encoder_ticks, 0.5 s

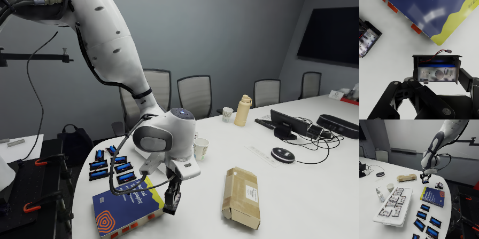R joints -16 42 -7 -115 8 157 16, 533 -236 118, -2 -1 -100, 72 70 -2, 70. Camera 293 -611 664, 47 76 -45, 87 -49 8
1868,2522,1964,738,2139,3836,2229,70

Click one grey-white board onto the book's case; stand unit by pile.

1748,2673,2034,1007,2059,3723,1931,30
